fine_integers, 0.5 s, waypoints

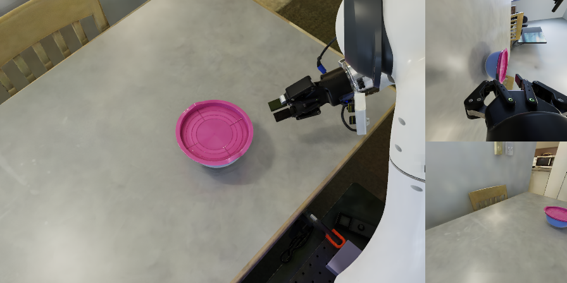R 394 -222 126, 50 80 -33, 16 29 94, 50. Camera 120 270 950, 34 -36 -87, -73 -69 0
39415,-22196,12639,6138,22401,15814,4976

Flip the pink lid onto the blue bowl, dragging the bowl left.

40005,-22958,12183,6509,19666,17626,4949
